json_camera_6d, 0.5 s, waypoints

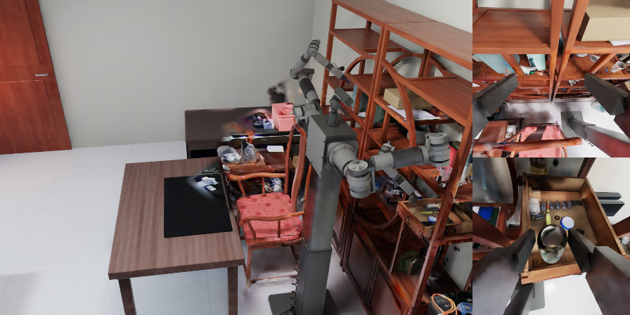R 964 202 2217, 72 63 30, 5 38 -92, 37. L 702 -500 2629, 78 50 38, 13 47 -87, 80. Camera 1428, 0 -87 -50
{"right": {"position": [0.964, 0.202, 2.217], "rotation": [0.695, -0.678, -0.238, 0.051, 0.377, -0.925], "gripper": 0.037}, "left": {"position": [0.702, -0.500, 2.629], "rotation": [0.613, -0.730, -0.303, 0.127, 0.469, -0.874], "gripper": 0.080}}

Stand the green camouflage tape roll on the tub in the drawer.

{"right": {"position": [1.045, 0.258, 2.194], "rotation": [0.574, -0.716, -0.397, 0.005, 0.488, -0.873], "gripper": 0.026}, "left": {"position": [0.702, -0.500, 2.629], "rotation": [0.613, -0.730, -0.302, 0.127, 0.468, -0.875], "gripper": 0.080}}
